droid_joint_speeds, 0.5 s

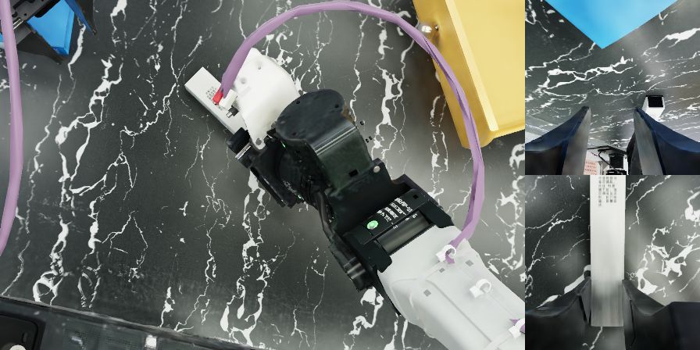R joints 47 101 50 5 -8 -8, 271 12 27, 37 60 -71, 86 -52 0, 28. L joints -4 114 91 -73 6 -59, 331 237 82, -10 -10 -99, 84 -55 -3, 40. Camera 143 -9 767, 13 3 -99, 22 -98 0

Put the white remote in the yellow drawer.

[0.04, -0.32, 0.40, -0.70, 0.14, 0.16, 1.00, 0.00, 0.00, 0.00, 0.00, 0.00, 0.00, 0.55]
